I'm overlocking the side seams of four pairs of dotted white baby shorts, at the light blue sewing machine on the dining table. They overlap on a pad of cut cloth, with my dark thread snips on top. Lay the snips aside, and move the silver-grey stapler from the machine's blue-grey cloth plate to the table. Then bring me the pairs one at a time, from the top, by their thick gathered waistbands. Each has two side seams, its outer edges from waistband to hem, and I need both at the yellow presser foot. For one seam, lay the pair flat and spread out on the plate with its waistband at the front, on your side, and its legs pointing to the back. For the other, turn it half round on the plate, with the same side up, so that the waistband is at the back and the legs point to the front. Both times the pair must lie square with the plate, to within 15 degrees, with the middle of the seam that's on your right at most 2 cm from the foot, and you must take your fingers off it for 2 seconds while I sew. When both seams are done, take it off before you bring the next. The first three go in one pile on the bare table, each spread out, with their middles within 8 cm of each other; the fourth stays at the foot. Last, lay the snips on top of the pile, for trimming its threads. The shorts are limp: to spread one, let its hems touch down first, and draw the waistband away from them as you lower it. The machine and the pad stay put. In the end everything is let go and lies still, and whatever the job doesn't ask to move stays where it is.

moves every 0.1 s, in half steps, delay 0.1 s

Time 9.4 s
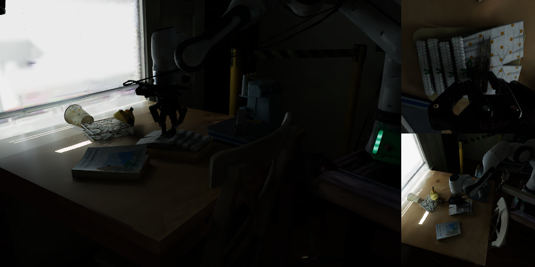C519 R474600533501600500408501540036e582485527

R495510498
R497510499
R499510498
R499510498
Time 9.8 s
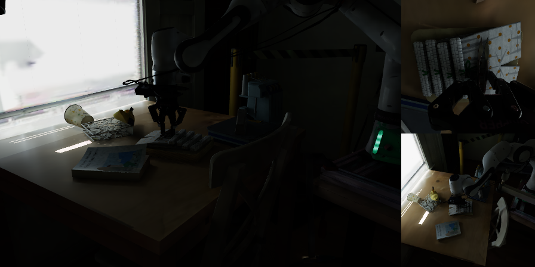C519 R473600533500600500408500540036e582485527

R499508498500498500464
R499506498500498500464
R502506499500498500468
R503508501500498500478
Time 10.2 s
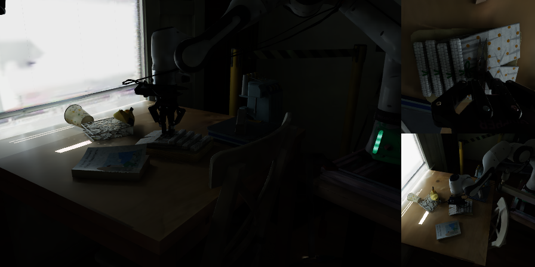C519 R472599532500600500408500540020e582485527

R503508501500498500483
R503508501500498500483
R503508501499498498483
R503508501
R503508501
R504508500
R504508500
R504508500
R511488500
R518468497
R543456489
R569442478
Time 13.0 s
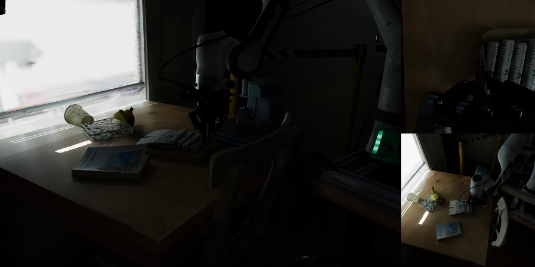C519 R507601519496600500407497538017e599461522

R562550494501504491490
R561550496500504489490
R559556495498502490490
R557562496498502490490
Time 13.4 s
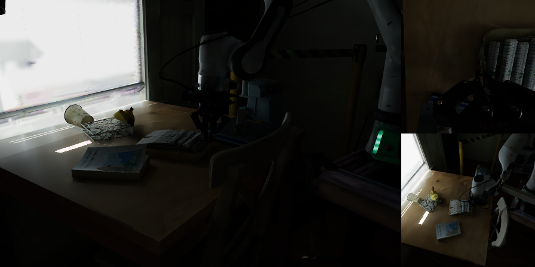C519 R508601518495600501408496538017e600461522

R553564497498502490490
R544564501499502492490
R524544501
R511518500
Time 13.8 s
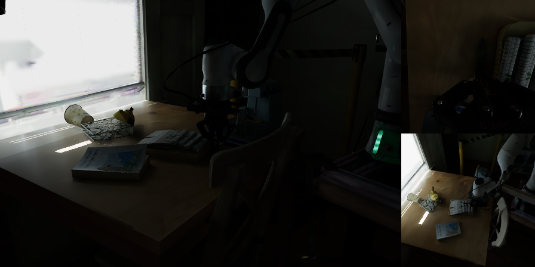C519 R514610518500600500408500538017e598463522

R504500500
R504494500
R504494500
R504494500
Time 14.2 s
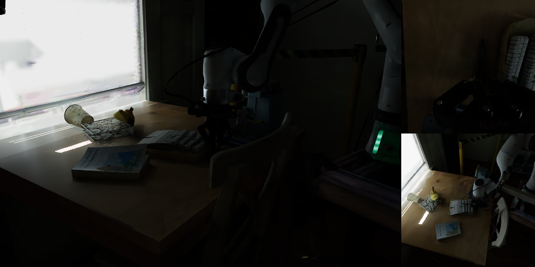C519 R515612518500600500408500538017e596464523

R504494500
R504494500
R504494500
R505494502
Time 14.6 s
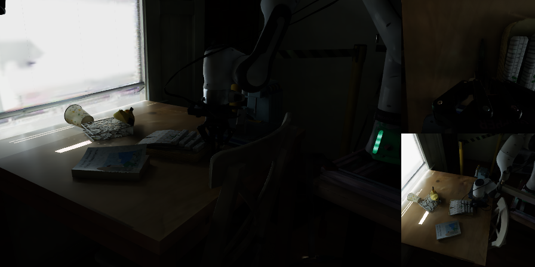C519 R515612518500600500408500539017e596464523

R505494502
R505494502
R505494502
R504494500
R504494500
R502496499
hold
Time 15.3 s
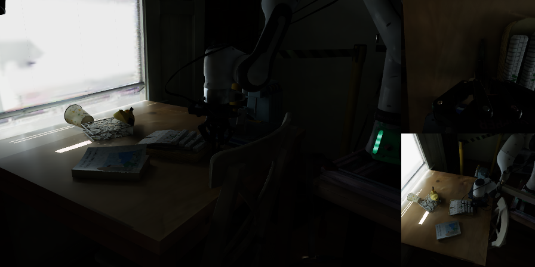C519 R515611518500600500408500539017e597463523

hold
hold
hold
R499502498500500500522
R499500498500500500522
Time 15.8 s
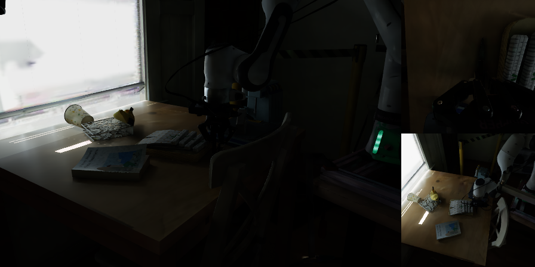C519 R515611518500600501408500539017e597463522

R500500500500500500521
R500498500500500500512
R501472502
R502446504
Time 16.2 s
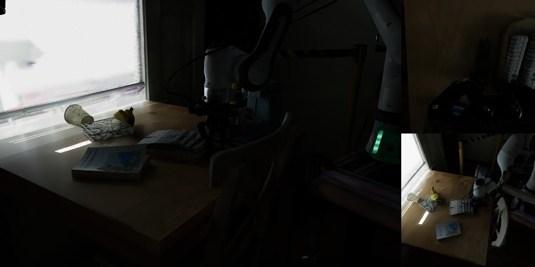C519 R515611518500600501408500539039e598462522

R512406514499496498500
R527374523498492496500
R537352537497488497500
R549342545498484496500
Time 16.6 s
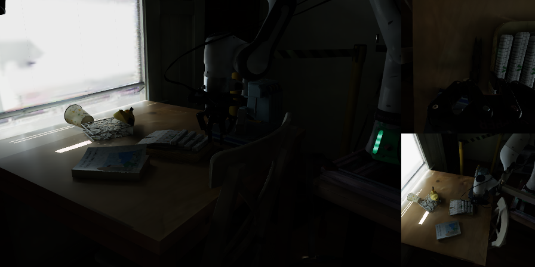C519 R514600519498600501408498538038e603457521

R566366559498482496526
R580392568498482494526
R585438573498484494522
R580474568496486495513
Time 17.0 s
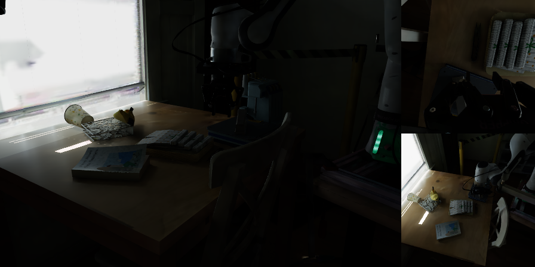C519 R520580529498600502405497532056e617448517

R568496554496486495500
R554504542494488496500
R536504530495490498500
R527502523496492500500
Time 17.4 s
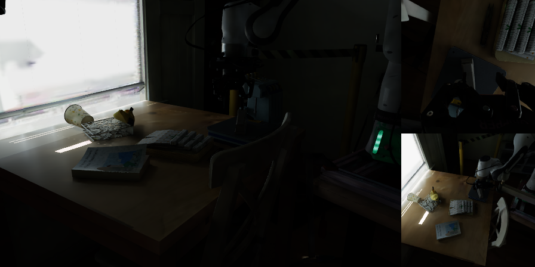C519 R530579538500600502404499528064e624445515

R519500520496494500500
R516500517496494502500
R513500516496494502500
R511500517496494502500
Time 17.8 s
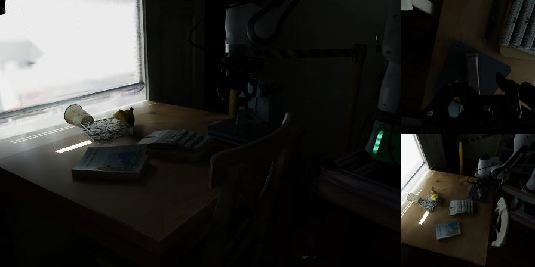C519 R533580542501600502403500526064e625444515

R511500517496494502500
R511500517496494502500
R507500512497496503500
R503498507495496504500
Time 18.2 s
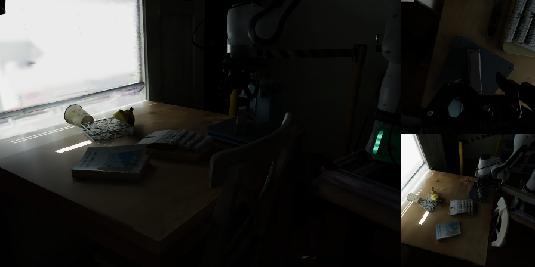C519 R535580544501600502403501525064e626444516

R502498504494496502500
R499496503496496502500
hold
hold
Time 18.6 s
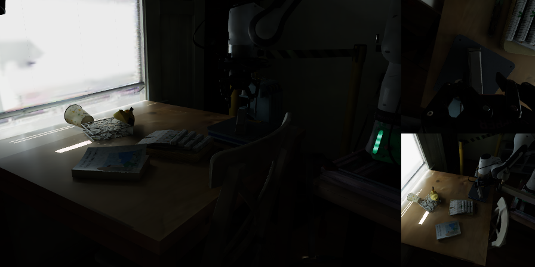C519 R536580545501600502403500524064e626444516

hold
hold
hold
R498500496
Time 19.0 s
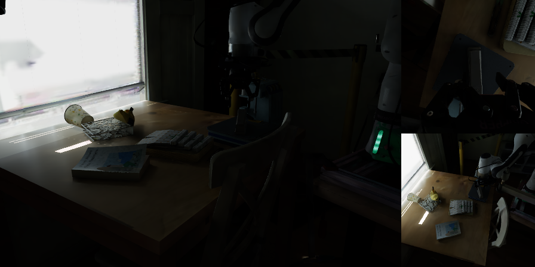C519 R536580545500600501403500523064e626444516

R498500496
hold
hold
hold
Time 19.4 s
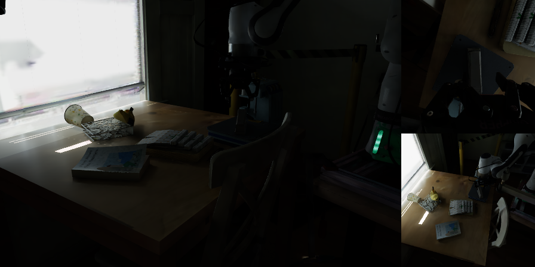C519 R536580545500600500403500523064e626444516

hold
R503528503500498500500
R507552506
R507554506
R506566508500494500500
R503568512500494500500
R502566514500494500500
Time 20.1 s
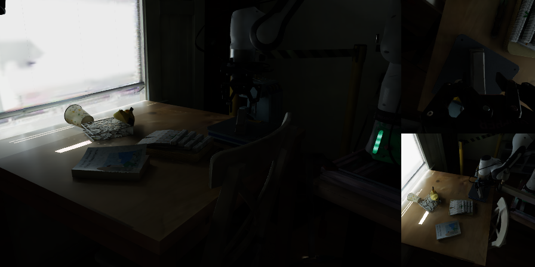C519 R537585545500600500402500522064e624445518

R501560513
R501554513
R498540510
R497534508
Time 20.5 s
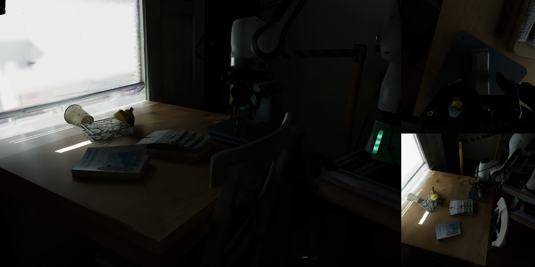C519 R538592546500600499402500521064e621447522

R497532508504496500500
R496532506
R496530506
R497532503
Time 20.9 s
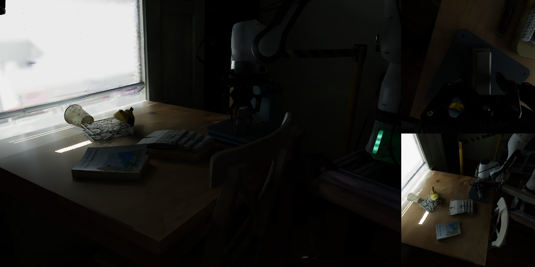C519 R538594546500600499402500519064e620448523

R496534502
R496530502
R496524500
R496520500
